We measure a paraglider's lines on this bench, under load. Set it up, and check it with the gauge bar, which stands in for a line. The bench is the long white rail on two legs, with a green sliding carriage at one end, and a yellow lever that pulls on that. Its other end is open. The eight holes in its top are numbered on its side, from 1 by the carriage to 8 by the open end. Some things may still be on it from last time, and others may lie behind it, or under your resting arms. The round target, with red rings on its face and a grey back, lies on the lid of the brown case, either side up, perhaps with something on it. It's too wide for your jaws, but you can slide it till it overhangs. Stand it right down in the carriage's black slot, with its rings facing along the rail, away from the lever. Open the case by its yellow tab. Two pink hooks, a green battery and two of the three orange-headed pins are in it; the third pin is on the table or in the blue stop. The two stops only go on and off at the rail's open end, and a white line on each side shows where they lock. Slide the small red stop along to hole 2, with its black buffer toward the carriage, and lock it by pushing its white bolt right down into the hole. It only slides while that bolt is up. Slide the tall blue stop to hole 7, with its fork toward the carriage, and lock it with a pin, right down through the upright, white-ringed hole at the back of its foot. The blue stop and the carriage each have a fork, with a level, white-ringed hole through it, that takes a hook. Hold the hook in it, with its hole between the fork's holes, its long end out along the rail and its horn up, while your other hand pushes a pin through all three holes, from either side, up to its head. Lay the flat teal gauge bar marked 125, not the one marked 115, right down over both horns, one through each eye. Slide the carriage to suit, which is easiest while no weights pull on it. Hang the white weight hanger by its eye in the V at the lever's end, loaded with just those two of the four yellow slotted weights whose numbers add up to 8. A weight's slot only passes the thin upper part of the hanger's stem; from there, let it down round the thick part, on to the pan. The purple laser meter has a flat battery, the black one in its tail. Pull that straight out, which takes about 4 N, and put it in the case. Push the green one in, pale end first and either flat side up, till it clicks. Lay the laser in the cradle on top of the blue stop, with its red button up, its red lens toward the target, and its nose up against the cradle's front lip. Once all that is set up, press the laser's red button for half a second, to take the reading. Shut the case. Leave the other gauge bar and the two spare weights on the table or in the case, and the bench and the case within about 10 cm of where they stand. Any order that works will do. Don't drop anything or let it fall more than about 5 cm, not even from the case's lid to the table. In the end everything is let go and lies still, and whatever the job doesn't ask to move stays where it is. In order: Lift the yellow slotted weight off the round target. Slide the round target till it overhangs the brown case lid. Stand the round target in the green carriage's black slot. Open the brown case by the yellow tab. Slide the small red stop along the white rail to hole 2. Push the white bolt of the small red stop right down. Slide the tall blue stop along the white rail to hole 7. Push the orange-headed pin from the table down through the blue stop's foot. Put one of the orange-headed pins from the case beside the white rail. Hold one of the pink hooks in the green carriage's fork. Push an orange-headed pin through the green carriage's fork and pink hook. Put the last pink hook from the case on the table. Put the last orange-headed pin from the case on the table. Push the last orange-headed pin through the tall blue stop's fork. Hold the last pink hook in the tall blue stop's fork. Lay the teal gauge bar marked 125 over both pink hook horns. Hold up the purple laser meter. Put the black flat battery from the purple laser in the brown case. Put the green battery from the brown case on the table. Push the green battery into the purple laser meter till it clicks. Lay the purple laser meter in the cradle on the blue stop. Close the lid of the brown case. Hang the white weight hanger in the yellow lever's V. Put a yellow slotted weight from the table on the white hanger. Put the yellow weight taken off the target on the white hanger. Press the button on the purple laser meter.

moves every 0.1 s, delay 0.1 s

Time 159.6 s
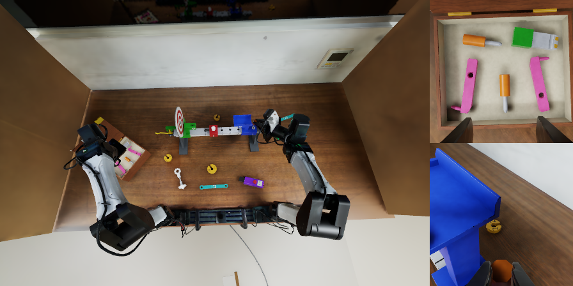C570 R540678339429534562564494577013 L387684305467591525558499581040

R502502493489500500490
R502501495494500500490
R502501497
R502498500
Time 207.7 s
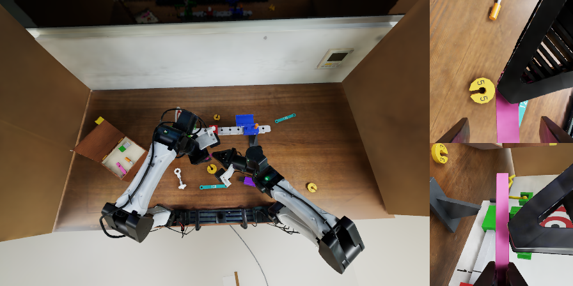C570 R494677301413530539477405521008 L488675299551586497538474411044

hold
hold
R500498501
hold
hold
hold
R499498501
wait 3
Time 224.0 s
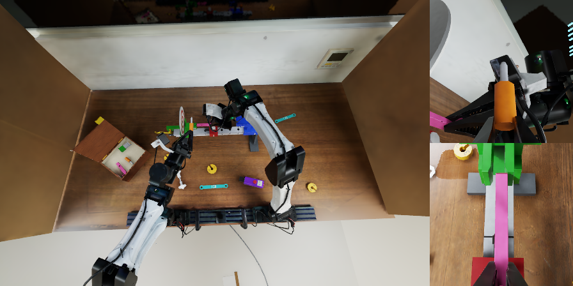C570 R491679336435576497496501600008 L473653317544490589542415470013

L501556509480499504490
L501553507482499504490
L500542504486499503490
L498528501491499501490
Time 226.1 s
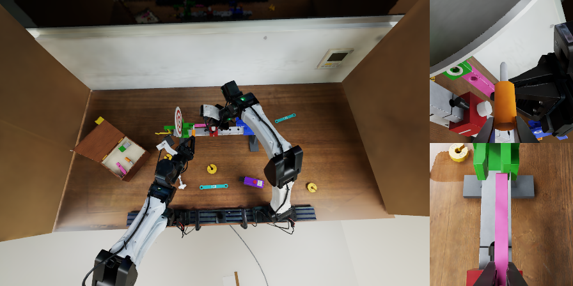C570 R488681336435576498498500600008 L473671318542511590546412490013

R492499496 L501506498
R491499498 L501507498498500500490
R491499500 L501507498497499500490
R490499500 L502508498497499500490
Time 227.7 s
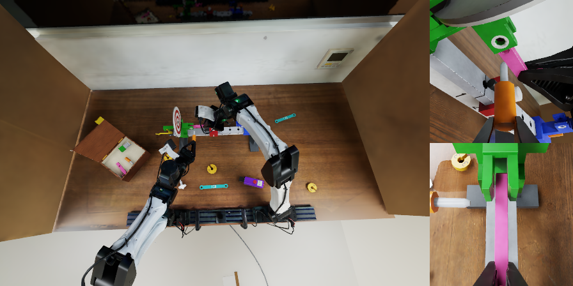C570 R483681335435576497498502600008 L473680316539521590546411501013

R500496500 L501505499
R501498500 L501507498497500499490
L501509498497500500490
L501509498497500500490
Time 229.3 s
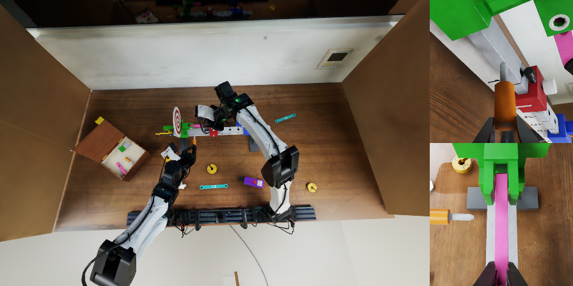C570 R483680335435576497498502600008 L472690315536531588545412513013

L501507499
L500506501
L499502504
L499500503
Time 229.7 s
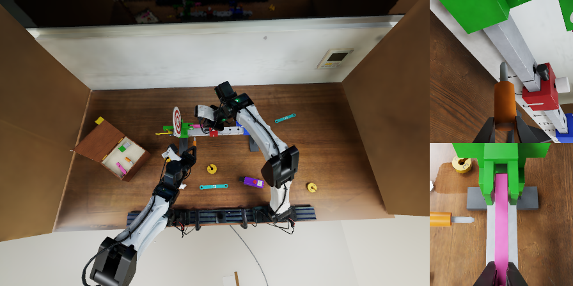C570 R483680335435576497498502600008 L472692315535533587545412515013

L500500502
L501498501
L500498501
L500498501
L500498501
L500498501
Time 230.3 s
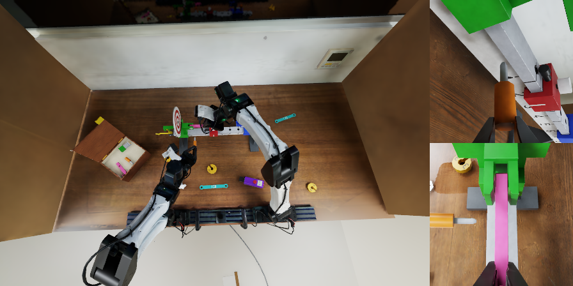C570 R483680335435576497498502600008 L472692315535533587545412515013

hold
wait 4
R497501500 L500498500
R494502500500499499493 L500496501
R495502501 L500496501
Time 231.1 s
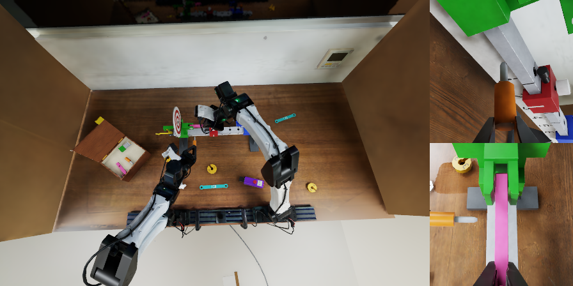C570 R483680335435576497498502600008 L472692315535533588545412515013

R493502500 L500492501502500500490
R491501500 L499489501
R489501500 L498486502504500500490
R490501500 L499486502504500500490
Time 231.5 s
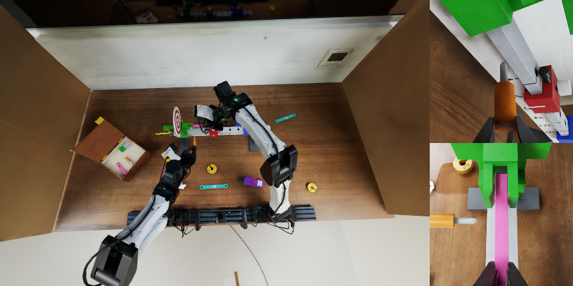C570 R482680335435576496497503600008 L471692315535533588545412515013

R493501500 L500484503505501500490
R495501501 L500482503505501500490
R495500501 L499480503506501500490
R495501501 L500481503506501500490
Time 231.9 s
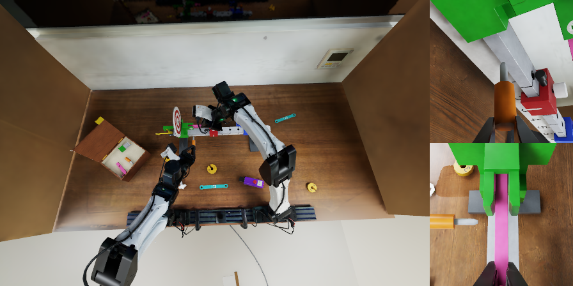C570 R481680335435576496497503600008 L471691315535532588545412514013

R496501501 L500481503506501501490
R497502500 L500480504506501501490
R498501501 L500478504506501500490
L501479504506501500490
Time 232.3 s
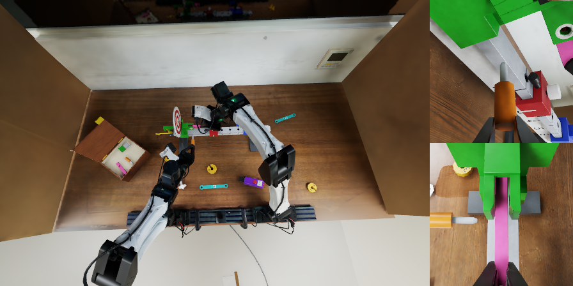C570 R480680335435576497497502600008 L470689315535530589545412512013

R500499501 L501477504506501500490
R500497501 L500476505507501500490
R500496500 L500473505508501500490
R500496500 L501476505507501500490
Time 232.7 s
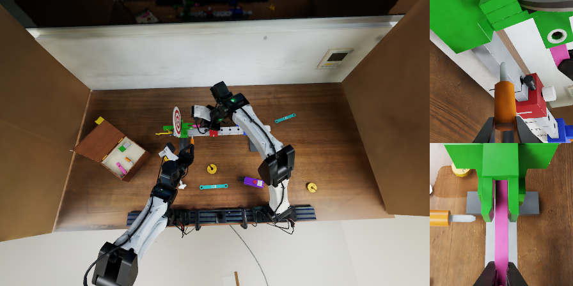C570 R479680335435576497497502600008 L470688315535528589545412510013

R501498500 L501474505507501500490
R502499500 L500472505508501500490
R502499500 L500471506508501500490
L501474507507501500490
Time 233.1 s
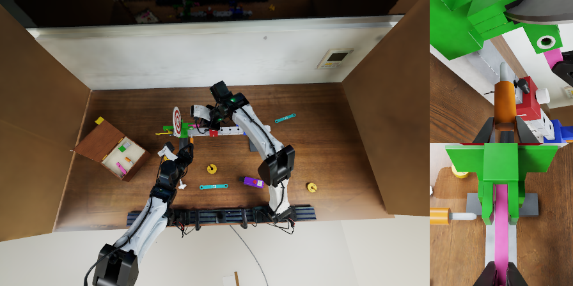C570 R479680335435576497497501600008 L469686316535526590546411507013

L501477508506501500490
L502480507505501500490
L502482506505501500490
L502483504505501500490
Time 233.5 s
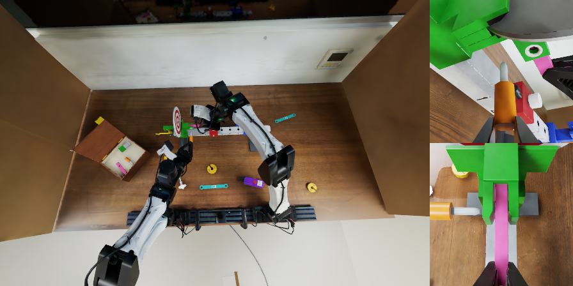C570 R479679335435576497497501600008 L469684317536524590546411506013

L502484504504501500490
L502485504504500500490
L502485504504500500490
L501487503503500500490
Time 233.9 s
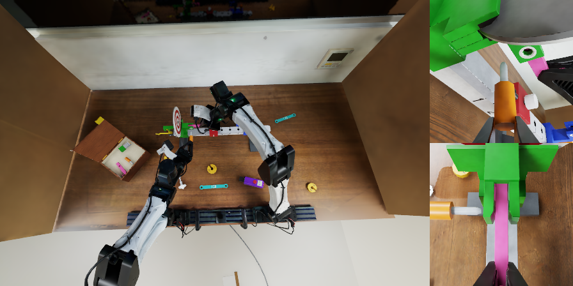C570 R479679335435576497497502600008 L469682318536523590545411504013

L501492502
L501495501
hold
hold
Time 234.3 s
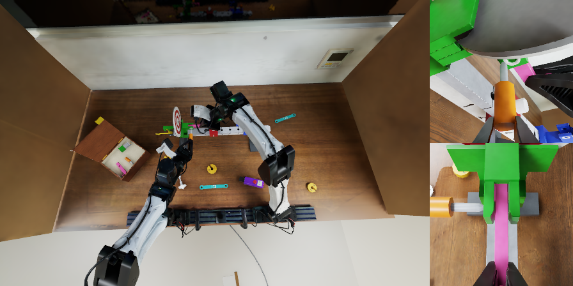C570 R479679335435576497497502600008 L469680318536521591545411502013

hold
hold
hold
L499500501
L499501502
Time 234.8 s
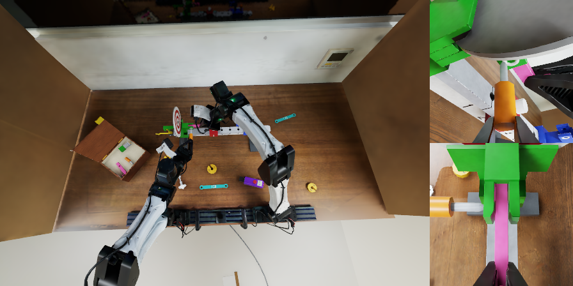C570 R479679335435576497497502600008 L469680318536521591545411502013

L500501504
L500502506
L500502508
L500500500
L500500500
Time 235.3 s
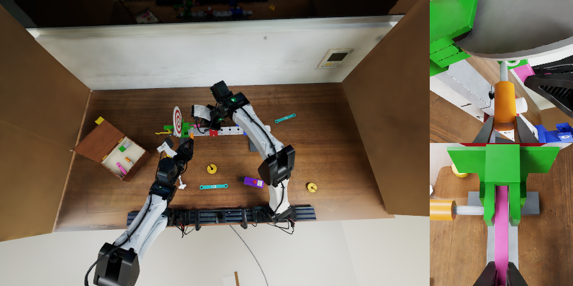C570 R480680335435576497497502600008 L470680319538521590545411502013

hold
hold
hold
hold
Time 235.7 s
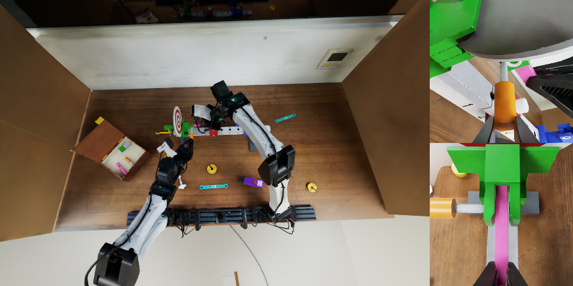C570 R480680335435576497497502600008 L470681319537521591545411503013

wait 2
L499499501
L499499503
L499499505
L500499507
L500500500
L500500500
R499500498
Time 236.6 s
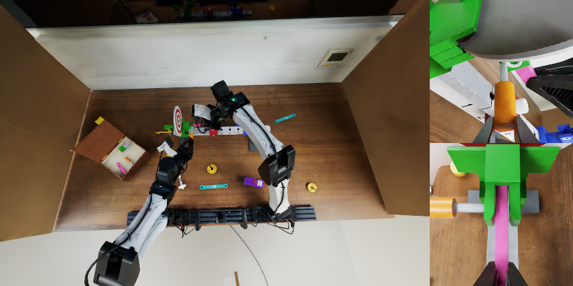C570 R480679335436576498498502600008 L470680319537521591545411502013

R499500499
R499500499 L499500501
R499500498 L499500502
R499500498 L499500504
R499500499 L500500507
L500500500
R499500498
R498500498
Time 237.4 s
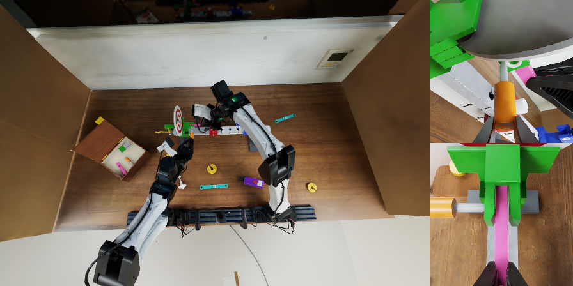C570 R480679336436576498498501600008 L470680320537521591545411502013

R498500498
R499501498
R499500498
R499500498
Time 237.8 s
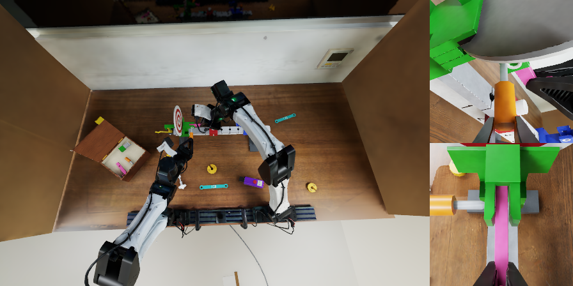C570 R480679336436576498498501600007 L470680320536521591545411502013

R499501498 L503500500501501500490
R499501498 L505500499502502500490
R499500498 L504501500
R499501498 L503503500
R499500498 L502504500
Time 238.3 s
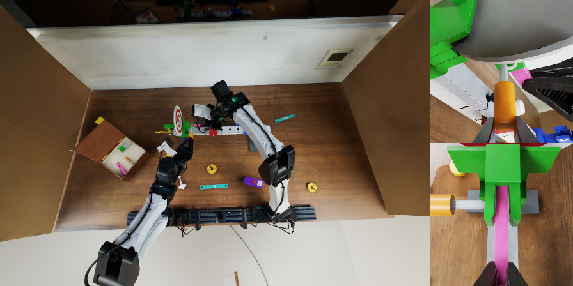C570 R480679336436576498498501600008 L470679320537519591545411501013

R499500498 L502504500
R499501498 L502504500
L502504500
L502504500
L502504500
L502504500
L502505500
R502500501 L500502500
R504501503 L499501501
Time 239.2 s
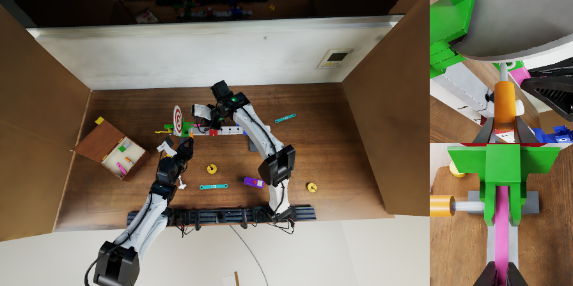C570 R480680336435576498498501600008 L470679320537519591545411501013

R504500503
R504500503
R503500504
R503500504
R503500504
R503500504
R503500504
R503500504
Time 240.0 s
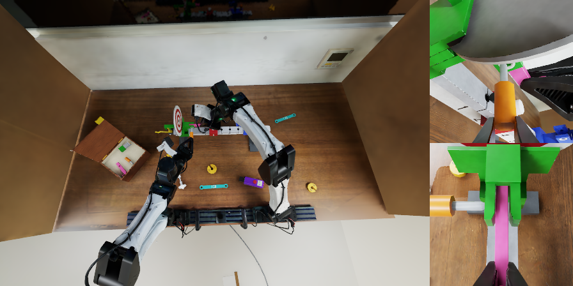C570 R480680336435576498498501600008 L470679320537519591545411500013

R503500504
R503500504
R503500504 L499500501
R503499503 L499500502
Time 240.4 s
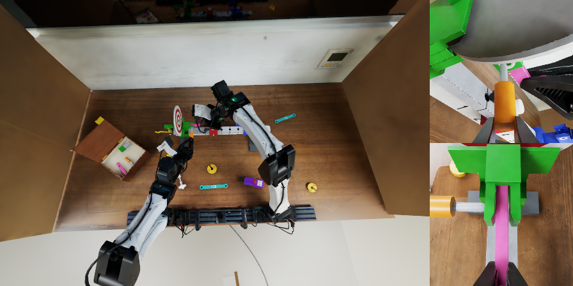C570 R480680336435576497497501600008 L470679320538519591545411500013

R502499503 L499501505
R502499503 L499501507
R502499503 L498502509
R502499503 L498503509
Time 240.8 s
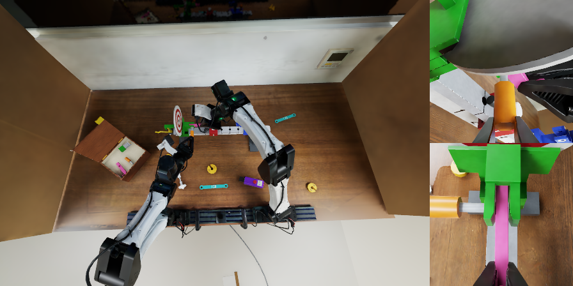C570 R480680336435576497497501600008 L470679322538518591545411499013

R502499503 L498503508
R502500502 L498504508500499500490
R501499502 L498504508
R501500502 L498504508
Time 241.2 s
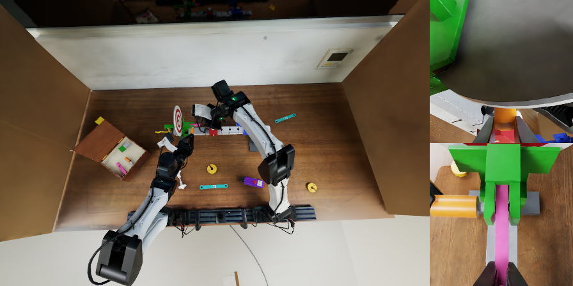C570 R480680336435576497497502600008 L470679325538518591545411499013

R502500502 L498504506
R501500502 L498504505
L500500500500500500490
L500500500
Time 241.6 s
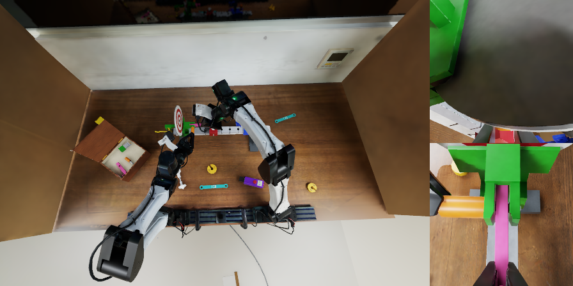C570 R481680336435576496497502600008 L471679326540517590544410497013

hold
hold
R500500501500501500532 L499500500500500500532
R500500500500501500532 L499500500500500500532
R500500500500501500521 L499500500500500500521
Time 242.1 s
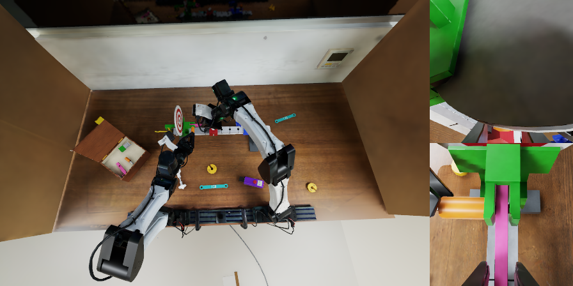C570 R481680336435576496497502600028 L471679326540517590544410497033

hold
hold
hold
hold
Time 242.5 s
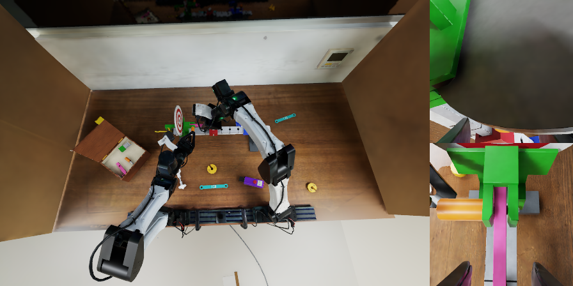C570 R481679336435576497497502600038 L471679326539517590544410497043

hold
R508493499 L498499493
R516484500 L495498487
R522475501 L487496475498500501500
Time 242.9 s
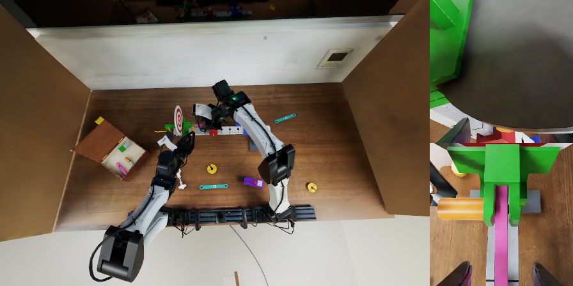C570 R481680335436576495498505600038 L470679325539517590545411498043

R523464506505500502500 L480499465496500502500
R518469509506500503500 L469506466491501504500
R510477507506499503500 L462513471485502506500
R505483504505499503500 L457518478480504508500
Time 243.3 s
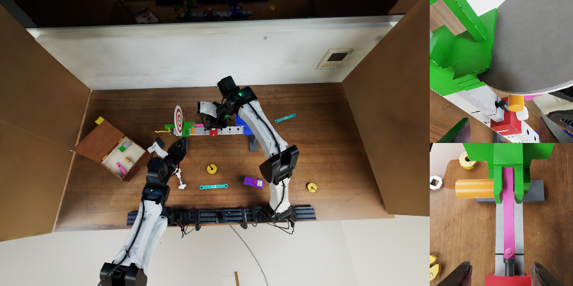C570 R487675335437577494499506600038 L459679316533528590547412510043

R504485503504499502500 L459505484482507509500
R504486503504499502500 L455501485482509510494
R504486503504499502500 L451506485479510511493
R503490502503499502500 L445508485478510513492
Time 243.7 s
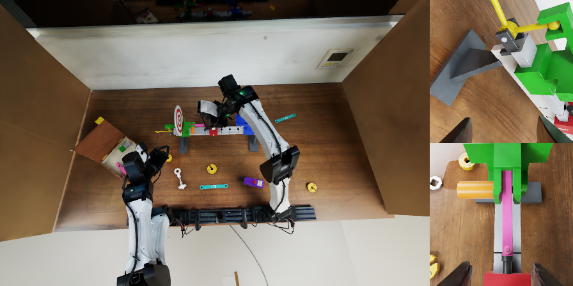C570 R487673335436577495497504600038 L437686308526562574551426544038

R503493501 L441508487479511515500
R502494501 L437510487478510516495
R501494500 L433514486476509517500
R501495499 L429517483473507518500
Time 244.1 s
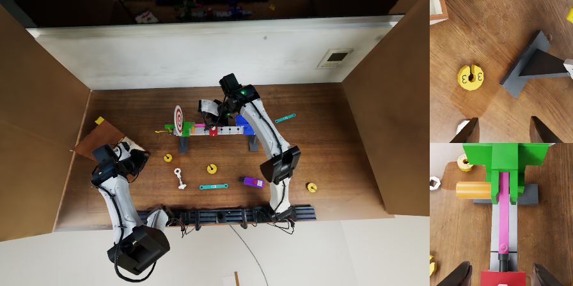C570 R487672336435576496497503600038 L419688304523581554558444559031

R501497499 L426519480470505518500
L424521477468504518500
R500502500 L424522475466503517500
R500503500 L438528477471502514500
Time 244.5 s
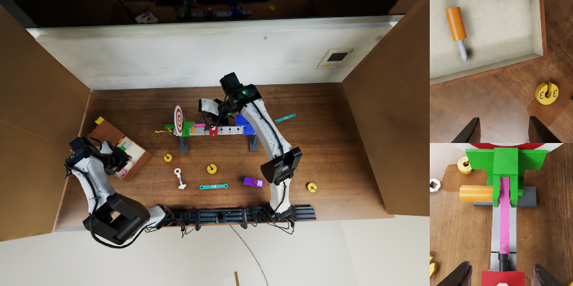C570 R487670336435576497497502600038 L392693299510597522567477570031

R500503500 L452532480476501512500
R500503500 L473529484484501508500
R500503500 L485523490491500505500
R500503500 L494514493495500502500
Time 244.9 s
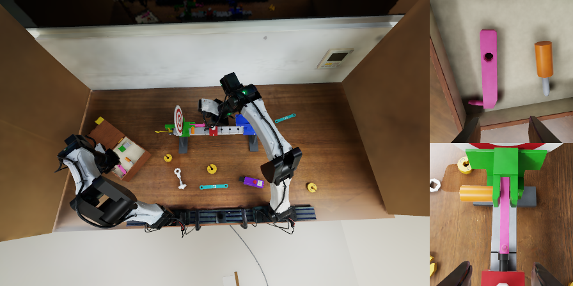C570 R487670336435576497497502600038 L380701296500600506570496572031

R500503500 L501513492495500500500
R500503500 L504513492495500498500
R500503500 L504513492496500498500
R500503500 L505513493496499497500
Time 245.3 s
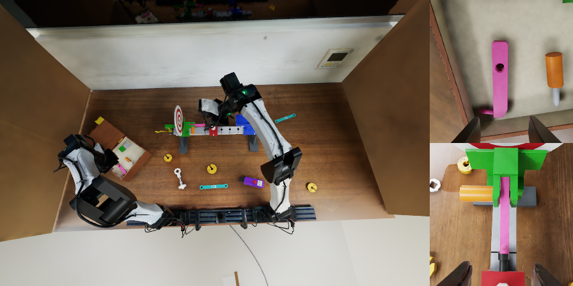C570 R487670336435576497497502600038 L379701296498600506570497571031

R500503500 L506513493496499497500
R500503500 L505511493496499498500
R500503500 L503506496497499499500
R500503500 L501502498
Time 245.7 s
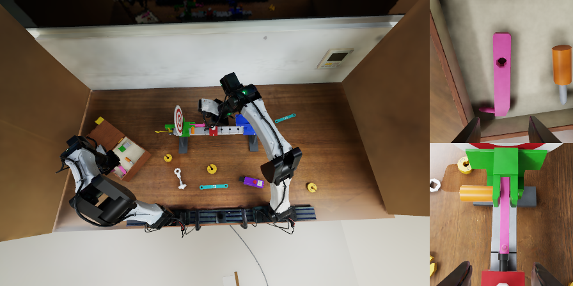C570 R487671336435576497497502600038 L380704294500600502570499571031

R500502500
hold
hold
hold
